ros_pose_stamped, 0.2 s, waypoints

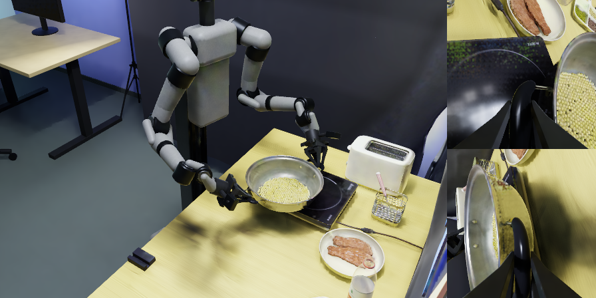R 468 -206 150, 53 70 -47, -9 -51 -85, 14. L 522 125 156, 67 -42 -61, -13 -88 47, 19. Base. Camera 1222 -1011 1107, -61 56 -56, 68 74 0
right_pose: {position: {x: 0.4675, y: -0.2061, z: 0.1504}, orientation: {x: -0.841, y: 0.172, z: -0.220, w: 0.463}}
right_gripper: {position: 0.0144}
left_pose: {position: {x: 0.5224, y: 0.1253, z: 0.1559}, orientation: {x: 0.897, y: 0.029, z: 0.365, w: 0.248}}
left_gripper: {position: 0.0187}
base: {forward: 0.0000, left: 0.0000, turn_left: 0.000}

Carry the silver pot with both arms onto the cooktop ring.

right_pose: {position: {x: 0.4797, y: -0.1959, z: 0.1526}, orientation: {x: -0.845, y: 0.155, z: -0.213, w: 0.466}}
right_gripper: {position: 0.0000}
left_pose: {position: {x: 0.5225, y: 0.1373, z: 0.1572}, orientation: {x: 0.896, y: 0.045, z: 0.370, w: 0.242}}
left_gripper: {position: 0.0000}
base: {forward: 0.0000, left: 0.0000, turn_left: 0.003}
